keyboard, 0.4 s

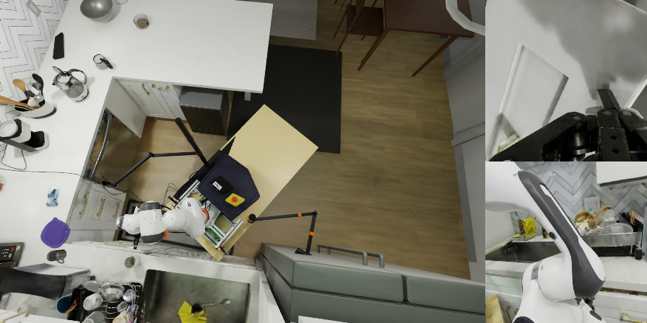R -771 1852 -104, -27 55 -79, 29 -74 -61, 0. Camera 1781, 0 96 28, 100 0 0

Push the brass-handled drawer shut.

> a2 s12
